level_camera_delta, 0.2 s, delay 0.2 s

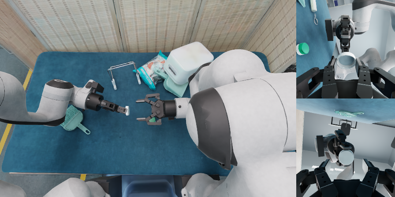R -51 696 223, -100 0 -5, 5 18 -98, 65. L -118 695 222, 96 5 -29, -1 -98 -18, 37. Camera 864, -2 93 37, 100 2 0

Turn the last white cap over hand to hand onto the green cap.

R500498500500500500501 L500499499500500501463
